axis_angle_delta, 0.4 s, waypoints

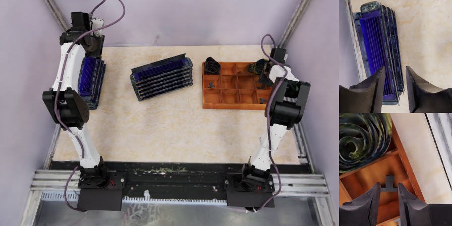R 479 -447 45, 52 -25 -82, -44 -90 0, 26. L 509 351 233, 65 10 -76, -11 -97 -22, 30. Camera -184 -40 956, 48 6 -88, 3 -100 -6

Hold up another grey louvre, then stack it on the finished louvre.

right position: 0.1 -0.1 -1.9; rotation: -0.20 0.40 -0.89 0.4
left position: 0.4 3.4 -2.2; rotation: 0.11 0.57 0.82 9.5; gripper: 3.1
